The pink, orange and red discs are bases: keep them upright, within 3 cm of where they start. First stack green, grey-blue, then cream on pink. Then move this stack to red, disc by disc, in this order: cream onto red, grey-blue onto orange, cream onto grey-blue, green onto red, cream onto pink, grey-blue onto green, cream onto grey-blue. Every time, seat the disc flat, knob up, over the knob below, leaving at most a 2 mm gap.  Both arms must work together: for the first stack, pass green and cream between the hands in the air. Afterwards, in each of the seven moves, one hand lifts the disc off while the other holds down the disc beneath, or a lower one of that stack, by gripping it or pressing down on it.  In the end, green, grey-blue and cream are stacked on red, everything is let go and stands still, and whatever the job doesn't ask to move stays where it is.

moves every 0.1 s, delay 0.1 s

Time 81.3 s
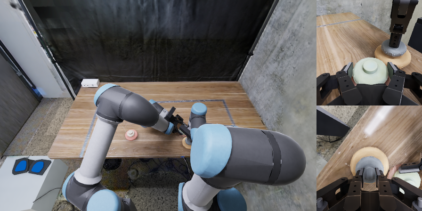C548 R551721378500600500433500574020 L544726398580542457453500412062

R499505500500495500490 L500500500500500500523
R499503499500494500517 L500497500500500500523
R499503499500494500517 L500495500500500500523
R499502499500495500517 L500494500500500500520
R499502499500496500517 L500495500
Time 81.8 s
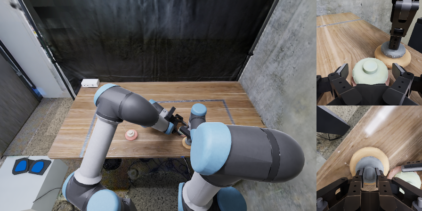C548 R551722378500600500430500571020 L544726398580542457453500412083

R499501499499497500516 L501496500
R499499499 L501495500
R499496499 L501493500
R499490500 L500488500
R499484501 L500484500
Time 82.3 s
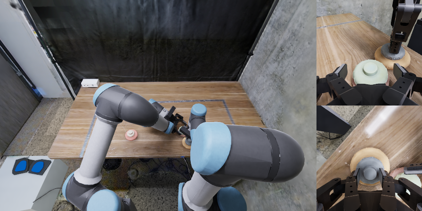C548 R551722378500600500428500569036 L544724398580542457453500412085

R500482501 L500483499
R500482502 L500484499
R500486502 L500488499
R500490502 L500492500
R500494502 L501496500
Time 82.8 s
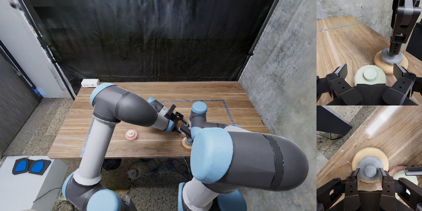C548 R551718377500600499427501569036 L544720398580542457453500412085

R499495502 L501498500
R499497502
R500498502
hold
hold
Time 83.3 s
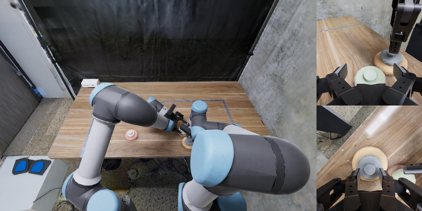C548 R551717378500600500427500569036 L544719398580542457453499412085

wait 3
L491499503500498500500
L467499511500494500500
L429499521500487500500
L386499528500480500500
L398499523500482500500
L370499520501477500500
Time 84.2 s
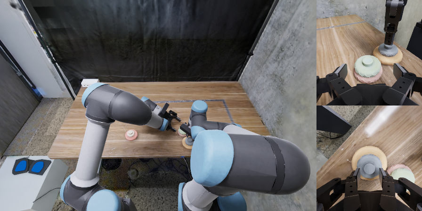C548 R551717378500600500427500569036 L530719402583542464460499408085

L401499512500482500500
L373499505500477500500
L351499493500472500500
L376499491500477500500
L363499478500473500500
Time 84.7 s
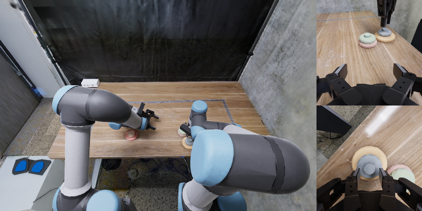C548 R551717378500600500427500569036 L494718406589542484482500402085

L401500479500480500500
L393500468500478500500
L395500460500477500500
L400500456500477500500
L418500461500481500500
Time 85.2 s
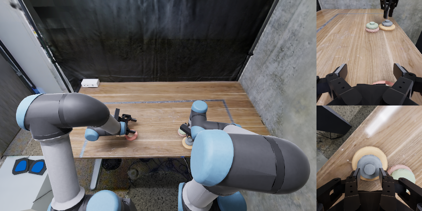C548 R551717378500600500427500569036 L460717399590542506506500400085

L445500471500487500500
L467500481500492500500
L483501489500495500500
L491501494
L495501496
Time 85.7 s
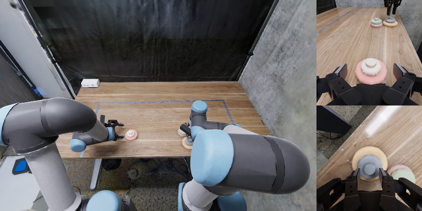C548 R551717378500600500427500569036 L444717391589542518520500402085

L497501497
L498501498
hold
hold
hold
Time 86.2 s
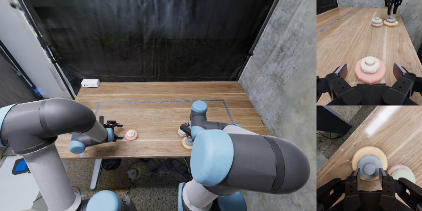C548 R551717378500600500427500569036 L442717390589542519521500402085

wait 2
R495499504500497500500
R480496515500489500500
R457493531501477500500
R426490547501463500500
R392489558501449500500
R406491548500457500500
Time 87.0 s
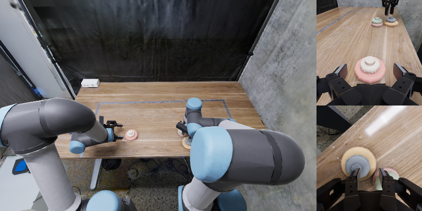C548 R542716384500600500417500556036 L442717390589542519521500402085

R380493546500449500500
R355497537500444500500
R379499527500454500500
R357502516500449500500
R393503508500463500500
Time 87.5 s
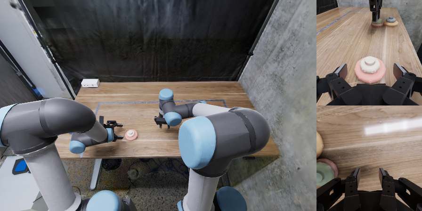C548 R506714397500600500400500507036 L443717390589542519521500402085

R376506497500458500500
R368509487500456500500
R394508486500465500500
R398509481500467500500
R420507482500474500500
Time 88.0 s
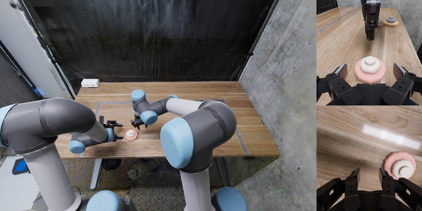C548 R470716396500600500407500464036 L443717390589542519521500402085

R444505486500482500500
R464503491501488500500
R480502495501494500500
R489501498501497500500
R494501500
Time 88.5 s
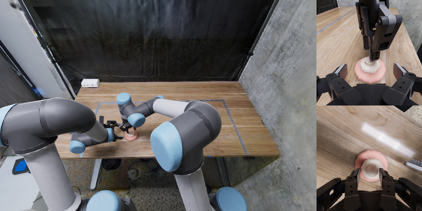C548 R454717392500600500414500448036 L443717390589542519521500402085

R496500501
R498500501
hold
hold
hold
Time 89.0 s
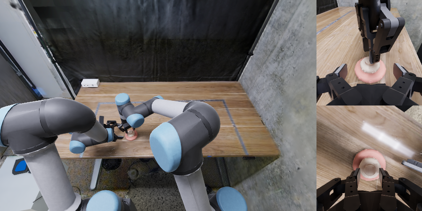C548 R453717392500600500415501447036 L443717390589542519521500402085

hold
L505503501500500500478
L509507502500500500478
L512510502500500500478
L512510502
R500503500 L512511501500500500491
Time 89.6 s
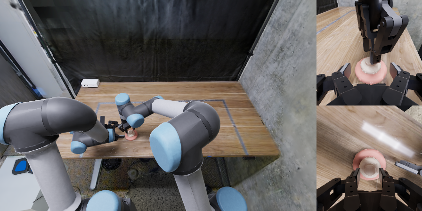C548 R453717392500600501415501447036 L444719391589542519521500402068

R500505500 L512510501
R499507501 L511510500
R499509500 L511510500
R499509500 L510510500
R500508500 L508508500
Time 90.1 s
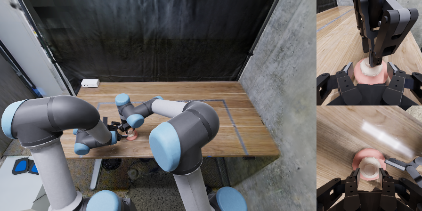C548 R453718392500600501415501447036 L447721391588542519521501402063

R500508499 L507507499
R500509499 L507507499
R501510499 L506506499
R501510499 L506506499
R501510499 L506506499
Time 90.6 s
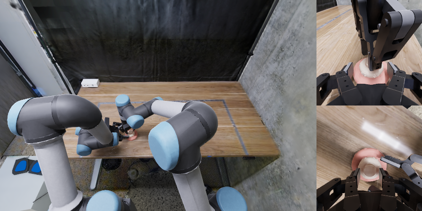C548 R452720392500600501415501447036 L449723392588542519521501402063

R501508498 L505505499
R501508498 L504505499
R501507498 L504505499
R501507499 L503505499
R501506499 L503505499
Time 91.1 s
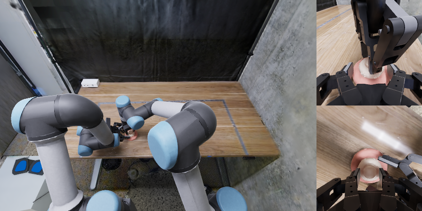C548 R452722392500600501415501447036 L450725392589542519521501402063

R501505499499499500500 L502505498
R501504499 L502505498
R501504498499497500500 L501505498
R501503499 L501505498
R501503499499496500500 L501505498
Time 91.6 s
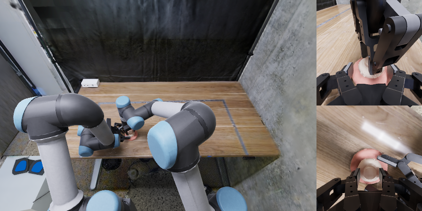C548 R452723392500600501416500446036 L451726392589542519521501402063

R501502499499496500500 L501505499
R501502499499496500500 L501504499
R501501499499496500463 L501504499
R501501499500496500463 L500504499
R501500499500496500463 L500504499
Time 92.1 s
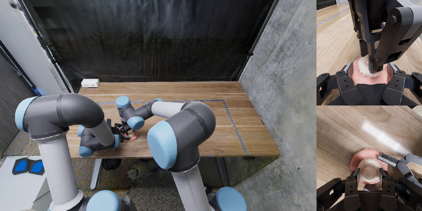C548 R452723392500600500418500443036 L451727392589542519521500402063

L500504499
R501500499500498500472 L500503499
R501500499500499500480 L500502499
R501500499500500500480 L500502500
R501500499499500500480 L500502500
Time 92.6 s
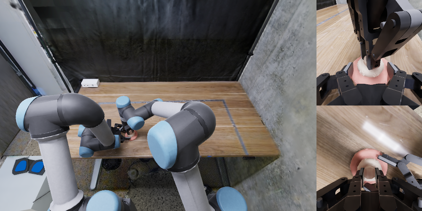C548 R452723392500600500420500441020 L451728392589542519521500402063

L500502500
L500502499
L500502499
R501496499 L500502499
R500492499 L500502499
R500489499 L500502499
R500485500 L500502499
R500482500 L500502499
R499480501 L500503499
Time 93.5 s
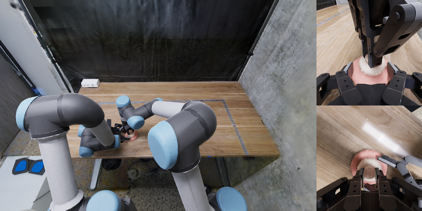C548 R453722392500600499420500440020 L451727392589542519521501402063

R499482501 L500503499
R499484502 L500499499
R498487502 L500496499
R498488502 L500493499
R498487502 L500491499499501500522
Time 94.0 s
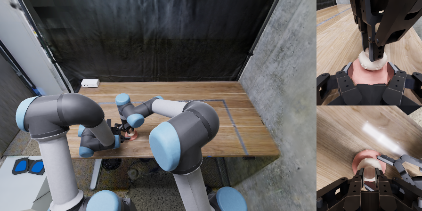C548 R453718391500600499420500440020 L451727392589542519521500402063

R498485502 L500489499499501500522
R499480502 L500484499499500500522
R499475502 L500479500500500500522
R499475502 L500478500500500500509
R499476502 L500479500
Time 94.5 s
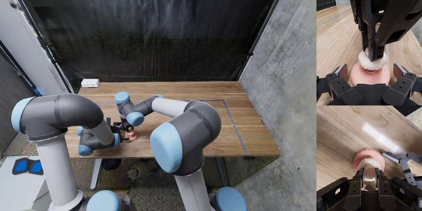C548 R453715391500600499420500440020 L451724392589542518520500402085

R498481502 L500485499
R498486502 L500489499
R498490502 L500494499
R499492502 L500496499
R499494502 L500497499
